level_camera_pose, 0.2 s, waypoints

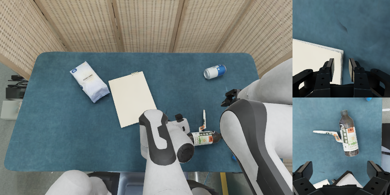R 282 539 137, 0 100 1, -9 1 -100, 85. L 71 805 198, -19 82 55, 32 58 -75, 25. Camera 846, 1 93 37, 100 -1 0
R570635284500600501491501400085 L518701299481582555532558425025

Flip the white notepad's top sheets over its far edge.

L518702300481582555532558425025
